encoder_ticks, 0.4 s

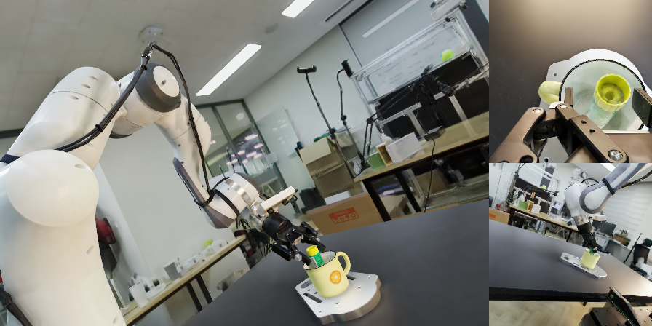R joints 13 43 7 -104 -48 112 -29, 544 39 119, -11 -70 -70, -99 15 0, 59. Camera -60 -474 378, 71 70 6, 65 -62 -44
2196,2540,2127,864,1503,3325,1712,59

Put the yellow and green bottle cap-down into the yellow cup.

2215,2473,2154,873,1543,3250,1681,77
